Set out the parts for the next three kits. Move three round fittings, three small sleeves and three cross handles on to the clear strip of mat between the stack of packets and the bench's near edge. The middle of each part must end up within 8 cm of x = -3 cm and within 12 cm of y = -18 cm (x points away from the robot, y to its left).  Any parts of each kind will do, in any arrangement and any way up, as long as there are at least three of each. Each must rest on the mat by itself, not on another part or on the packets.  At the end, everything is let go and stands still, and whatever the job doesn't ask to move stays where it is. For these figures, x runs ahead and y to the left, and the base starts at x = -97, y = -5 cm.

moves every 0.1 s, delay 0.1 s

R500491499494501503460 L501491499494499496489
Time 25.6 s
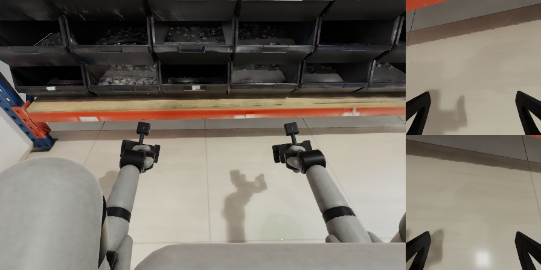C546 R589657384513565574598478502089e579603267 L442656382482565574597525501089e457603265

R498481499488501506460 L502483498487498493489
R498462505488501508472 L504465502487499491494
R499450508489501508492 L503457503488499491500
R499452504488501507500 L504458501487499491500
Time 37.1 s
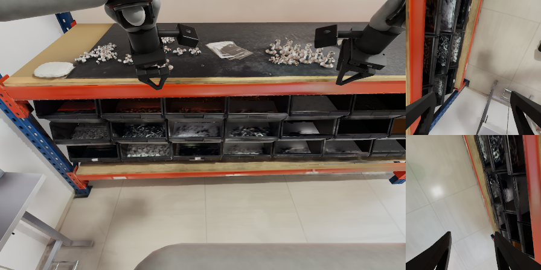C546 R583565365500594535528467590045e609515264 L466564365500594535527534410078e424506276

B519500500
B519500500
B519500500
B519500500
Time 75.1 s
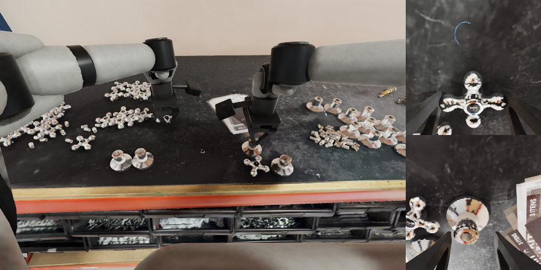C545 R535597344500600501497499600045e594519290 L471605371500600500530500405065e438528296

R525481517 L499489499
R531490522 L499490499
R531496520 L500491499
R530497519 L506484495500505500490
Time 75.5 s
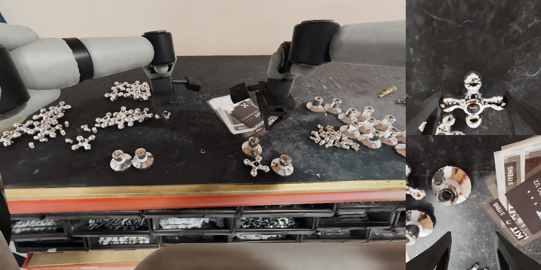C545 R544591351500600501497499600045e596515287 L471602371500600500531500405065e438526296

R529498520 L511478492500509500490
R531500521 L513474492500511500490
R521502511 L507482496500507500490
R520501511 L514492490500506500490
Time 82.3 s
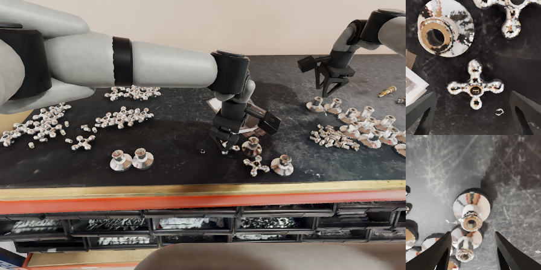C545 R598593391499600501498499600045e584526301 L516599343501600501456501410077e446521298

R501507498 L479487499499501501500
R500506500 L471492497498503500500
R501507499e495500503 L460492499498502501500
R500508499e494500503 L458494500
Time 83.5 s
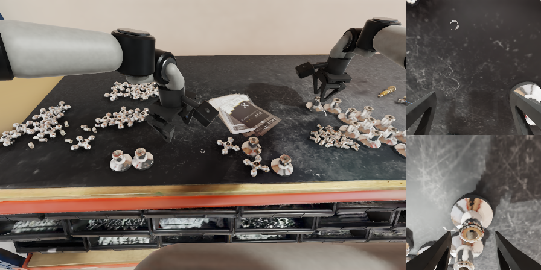C545 R598598391499600501498499600045e582528303 L481593344501600501447501415077e426512277

R500505499 L467499499499502500500
R500505499 L459499499499501501500
R500504499 L470498501
R500505499e495498502 L473497501500501500500
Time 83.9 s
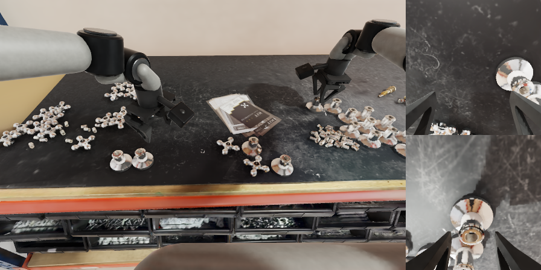C545 R598599391499600501498499600045e582528303 L469593344500600500445500416077e422511272

R500506498e494499502 L468498500500503500500e490501487
R499503499 L458498502
L470498501500500501500
R498499501 L473499500
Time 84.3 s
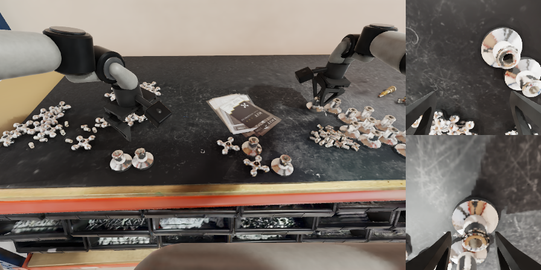C545 R599601390500600500498500600045e581529303 L457593344501600501442501418077e419511267

R498500501 L468497501500502500500
L459497502500501501500
L470497502
R500501500 L475497501500501500500
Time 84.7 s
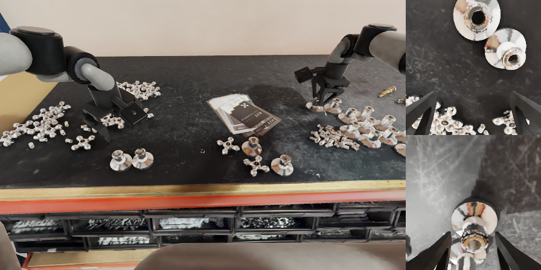C545 R598601390500600500498500600045e581529303 L444593344500600499440499420077e418511264

L471496502500503499500
R500501500 L460497503501501500500
L473498501
R499501500500500499460 L476498501500501500500
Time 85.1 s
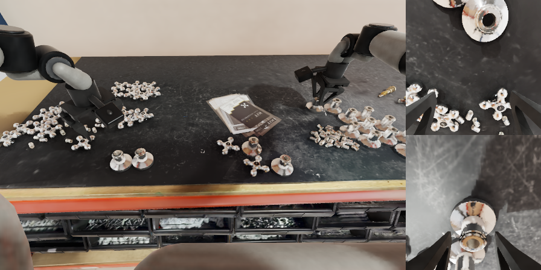C545 R598601390500600500498500600045e580529303 L432593344500600499438500422077e417512263

R500500500500500499460 L474497502500503500500
R500499500500500500470 L470498503501501501500
R500499500500500500476 L477500501500502500500
R500500499500500500476 L481501501
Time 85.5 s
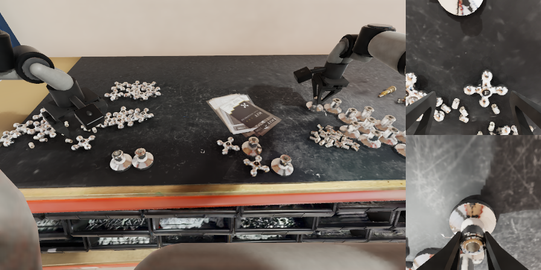C545 R598602391500600501497499600025e580529303 L423593344500600499435499424077e416513263

R500500499500500500476 L484501502501501500500
R501498500 L490501501
R501498500 L493499502500501500500
R501498500e495497502 L495500503
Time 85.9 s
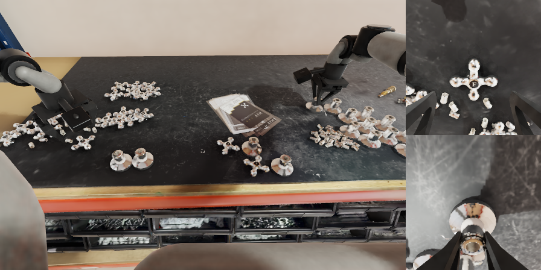C545 R598602390500600500497500600025e580529303 L417595344500600499433500425077e416514264

Re495497502 L497502502
L497504501
R498498501 L497504502501501500500
R498498501 L497504502
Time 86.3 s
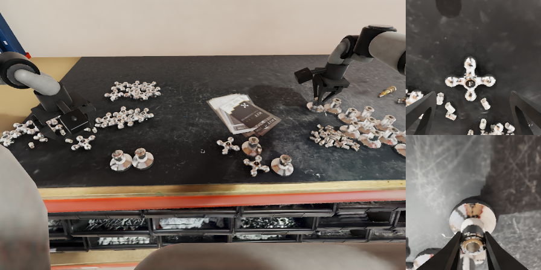C545 R598602390500600501498499600025e579528304 L415597344500600499433499426077e415515265

L499501502
L500498503
L500497503
R502499499 L500497503
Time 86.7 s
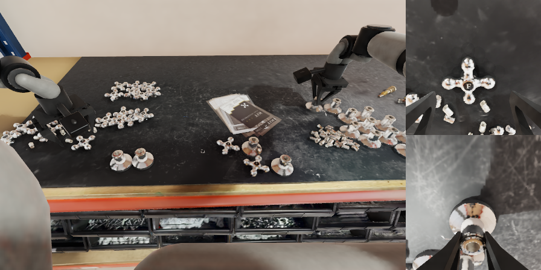C545 R598602391500600501497499600025e579529304 L415598344500600499432499426077e415516265

L500497502
L500496502
L500497502
L500497501
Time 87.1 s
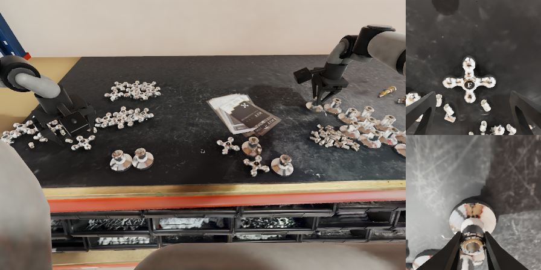C545 R598602390500600501497499600025e579528304 L414598345500600500432500426077e415516265

L500498501
hold
L500498500
hold
R500498500
R500498500
hold
R500488500 L500500500
R500476500 L501502500
R490468494 L502504500
R481466487 L503506500
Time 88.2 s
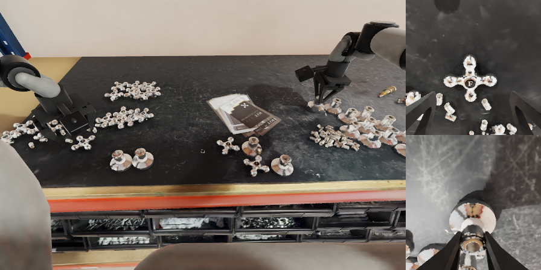C545 R598599389501600499497501600025e579526303 L414598345500600500432500426077e415516265

R486473493e501474486 L503504500
R481479488e515472480 L502504499
R479488481 L501505500
R475493477 L501506500
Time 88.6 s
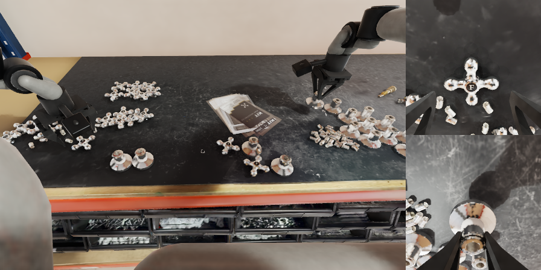C545 R591593383501600500496500600025e580516297 L415599345500600500432500427077e415517266

R476493477 L502506499
R476491477 L501506499
R474492477 L501506500
R473494477 L501505500
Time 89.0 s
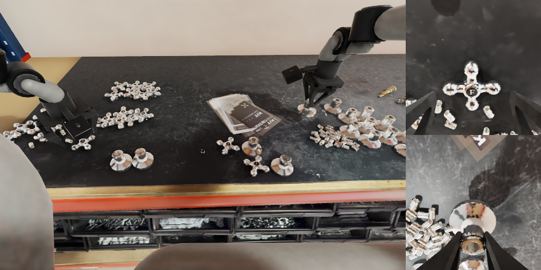C545 R580592373501600500496500600025e585508289 L415601345500600500432500427077e415517266

R473495476 L500505500
R474495475 L500505500
R474494475 L500505500
R473494475 L500504499
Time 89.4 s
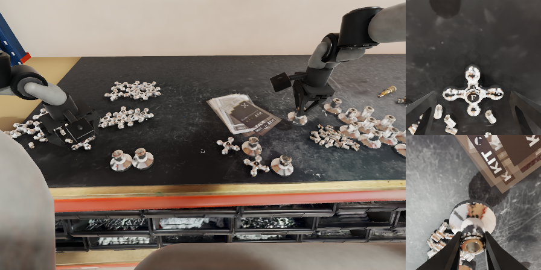C545 R570592363501600500496500600025e586502284 L416603345500600500432500427077e415518266

R474495476e504490489 L499504499
R474497476e504492491 L499504499
R474497475 L499504500
R479497480 L500503500
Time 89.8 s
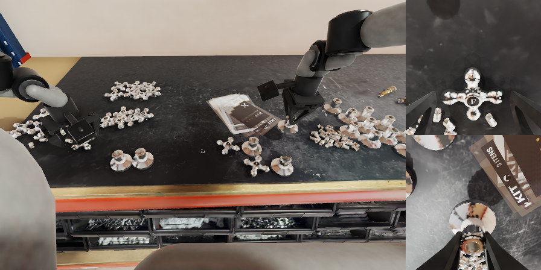C545 R559592353501600500496500600025e587498280 L416604345500600500432500427077e415519267

R484502484 L500503500
R487507485 L500503500
R486509484 L500503500
R490509490 L500502500
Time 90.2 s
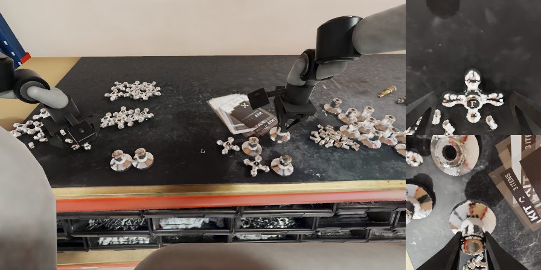C545 R553594348500600501497499600025e586497279 L416605345500600500432500427077e415519267

R494511494 L499502500
R496512494
R496511493
R496507494
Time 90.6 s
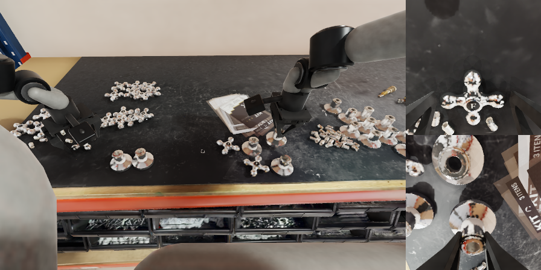C545 R552597347501600502497498600025e586498281 L416606345500600500432500427077e415519267

R496506495 L500500500500499500460
R496508495 L500500499500500500460
R497507495 L501499499500500500460
R498505496 L500499499500500500460
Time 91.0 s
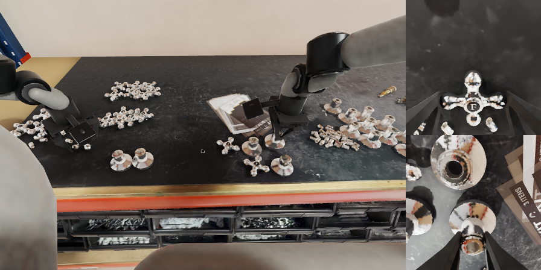C545 R551600346500600502496498600025e586499282 L415606345500600500432500426065e415519267

R498503497 L500499499499500500460
R498502497499501500522
R498501497499501500522
R498501497499500500519
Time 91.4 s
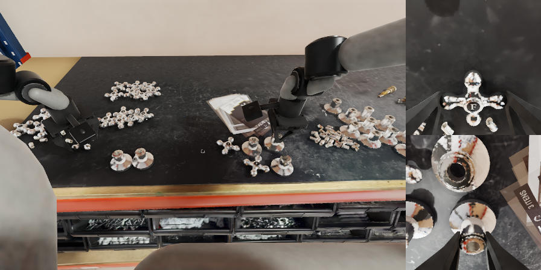C545 R551601346500600501497499600034e586500282 L415606345500600500432500426065e415519267

R498500498
R498500498
R498500498
R499500498
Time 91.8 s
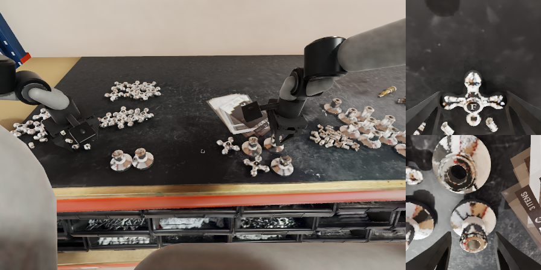C545 R551601346500600501497499600045e586500282 L415606345500600500433500426065e415519267

hold
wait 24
R500489500 L500486500
R500480500 L500474500
R511479505500495500482 L507466500501499500490
